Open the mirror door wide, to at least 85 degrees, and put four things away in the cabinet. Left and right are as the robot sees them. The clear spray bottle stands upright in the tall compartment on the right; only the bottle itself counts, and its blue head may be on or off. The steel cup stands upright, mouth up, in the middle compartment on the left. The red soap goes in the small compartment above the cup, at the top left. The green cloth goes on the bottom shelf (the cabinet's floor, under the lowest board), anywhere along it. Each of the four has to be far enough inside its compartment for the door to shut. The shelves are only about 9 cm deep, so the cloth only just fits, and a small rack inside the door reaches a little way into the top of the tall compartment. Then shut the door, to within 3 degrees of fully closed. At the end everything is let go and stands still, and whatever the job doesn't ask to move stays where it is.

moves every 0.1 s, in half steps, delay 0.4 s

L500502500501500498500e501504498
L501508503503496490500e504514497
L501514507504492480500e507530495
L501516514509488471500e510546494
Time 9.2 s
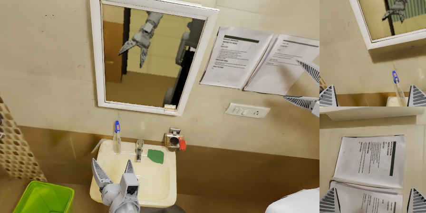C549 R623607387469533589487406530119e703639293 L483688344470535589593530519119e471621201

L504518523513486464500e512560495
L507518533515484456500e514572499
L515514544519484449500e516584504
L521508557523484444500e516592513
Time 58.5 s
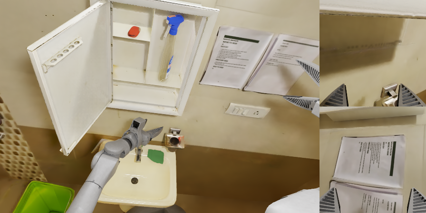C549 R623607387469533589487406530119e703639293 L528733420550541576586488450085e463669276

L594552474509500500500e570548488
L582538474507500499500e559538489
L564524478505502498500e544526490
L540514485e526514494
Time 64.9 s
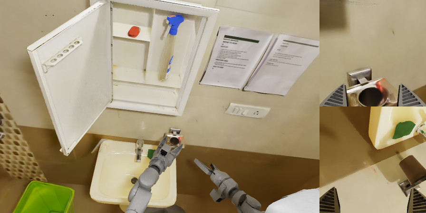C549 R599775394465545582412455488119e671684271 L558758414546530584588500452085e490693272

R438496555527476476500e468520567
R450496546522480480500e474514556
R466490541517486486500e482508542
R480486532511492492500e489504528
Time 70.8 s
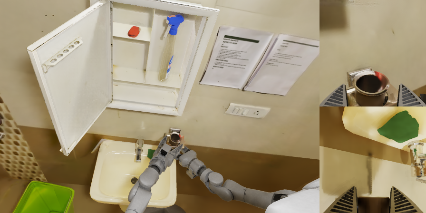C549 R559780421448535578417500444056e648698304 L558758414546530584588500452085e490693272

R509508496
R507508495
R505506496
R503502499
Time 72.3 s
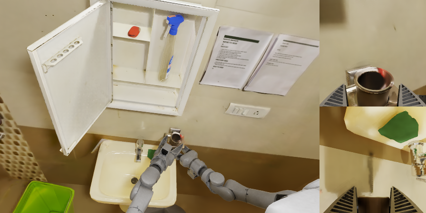C549 R560780421448536578417500445056e650698303 L560761417546530584588499452085e492693276

L509500509
L509498509
L509498509
L510500507
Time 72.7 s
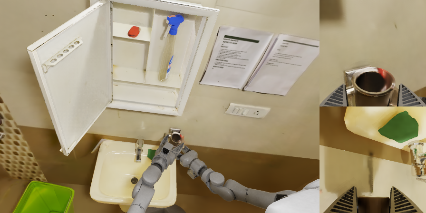C549 R560780421448536578417500445056e650698303 L561762420546530584588499452085e494693279

L507498504502500501495
L505496503502500501495
L504496500503502499494
L504496500501502498494
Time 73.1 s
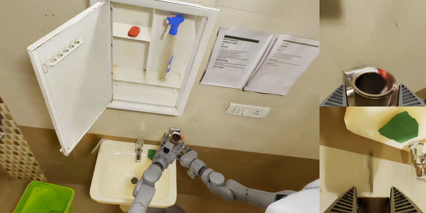C549 R560780421448536578417500445056e650698303 L562763421546530584588499452085e495693281

L504496502500500500494
L504496502500500500494
L501500498500500500494
L501500498500500500494
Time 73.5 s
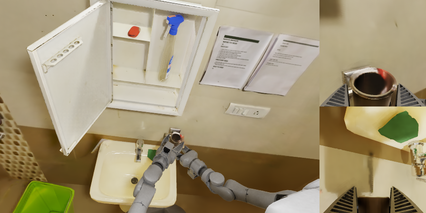C549 R560780421448536578417500445056e650698303 L563763421546530584588500452078e496693282

L501500498500500500494
L501500498500500500495
L501500498500500500495
L501500498500500500507
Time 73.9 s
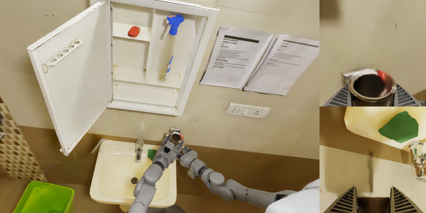C549 R560780421448536578417500445056e650698303 L563762422546530584588500452069e496693282

hold
R500502500500500500540
R500502500500500500540
R498500499500500500540
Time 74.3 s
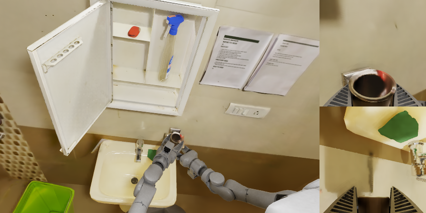C549 R560780421448536578417500445056e650698303 L563762422546530584588500452069e496693282

R498498499500500500530
R498498499500500500519
R501502498500500500508
hold
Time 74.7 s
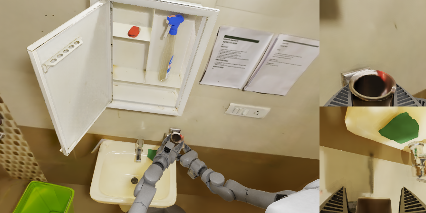C549 R561780421449537578417500445096e650698303 L563762422546530584588500452068e496693282

hold
hold
hold
hold
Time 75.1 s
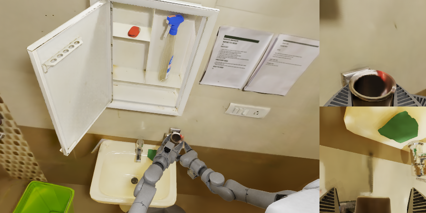C549 R560780421448536578417500445119e650698303 L563762422546530584588500452068e496693281

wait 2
L500478500
L500456500
L497444501
L495442502
L492438498
L489436494
L475434470
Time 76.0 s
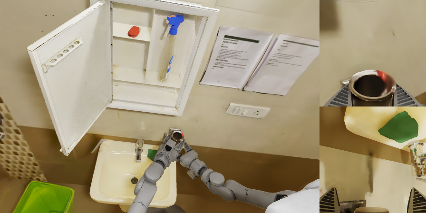C549 R560780421448536578417500445119e650698303 L564756421546530584588500452068e494693279

L461430447500496500500
L451434430500494500500
L453436424498494499500
L451436428497494501500
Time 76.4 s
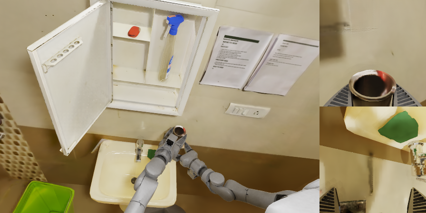C549 R560780420448536578417500445119e650698303 L562743420546529584588500452068e488692273

L450434429497494501500
L444432444497494501500
L440432456497492501500
L434428475497490501500
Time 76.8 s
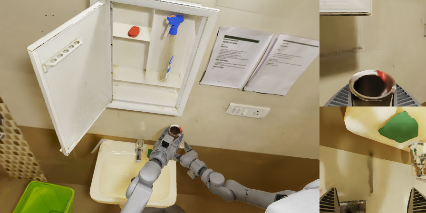C549 R560780420448536578417500445119e650698303 L552727408542528586590500456068e479687258

L432428486498490499500
L429424496500490500500
L430426498499490502500
L428426502499488502500
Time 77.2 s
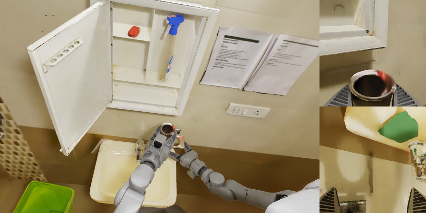C549 R561780420448536578417500445119e650698303 L539711399537529588592500461068e472680246

L427424504500488500500
L427422504500490500500
L426418505500488500500
L428416506500488500500
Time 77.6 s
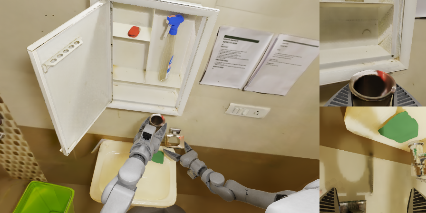C549 R561780420448536578417500445119e650698303 L524694399530529591595500469068e468674241

L431414510500490500500
L439412517502492501500
L443412521502492501500
L452410526503494499500
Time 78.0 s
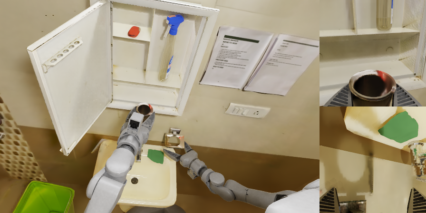C549 R561780420448536578417500445119e650698303 L508679399522530593597500477068e466671241

L457408529
L463410530e455432541
L467410532e450414534
L469424528
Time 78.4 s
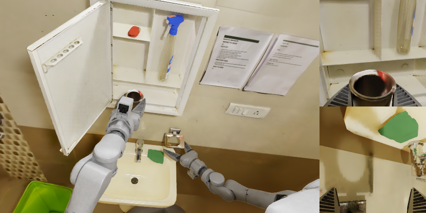C549 R561780420448536578417500445119e650698303 L497663402518531594598499482068e462669248

L473434524
L486462513e484462509
L491482504e490474497
L495492502
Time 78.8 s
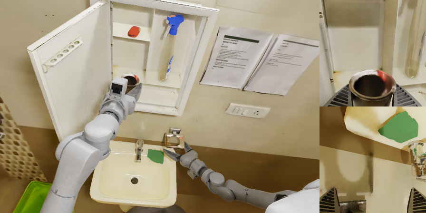C549 R561780420448536578417500445119e650698303 L492648407517530594598499482068e455658257

hold
hold
hold
hold
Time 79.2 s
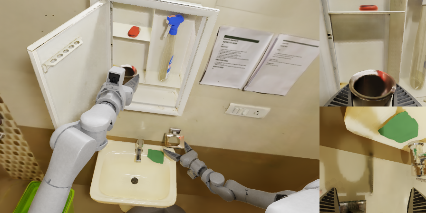C549 R561780420448536578417500445119e650698303 L489642409516530594598500483068e452652259

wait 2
L501500519
L503500536
L498490545
L497486546e493478535
L499486547e494478536
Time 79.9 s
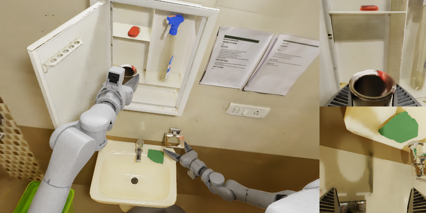C549 R560780420448536578417500445119e650698303 L490642410517530594598499482068e452652260

L496486545
L498486545
L503486545
L503488540
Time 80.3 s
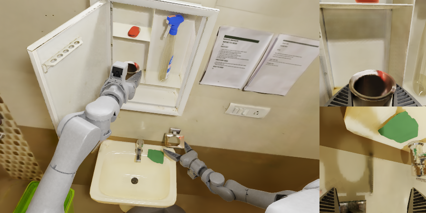C549 R560780420448536578417500445119e650698303 L491644418517531594598499482068e451649267

L504492534
L503500524
L500504516
L500508509
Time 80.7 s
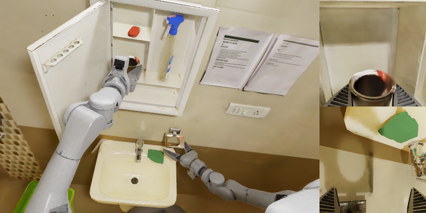C549 R560780420448536578417500445119e650698303 L491644427517531594599499483068e451648274

L502508505
L503506504
hold
L500500500500500500518
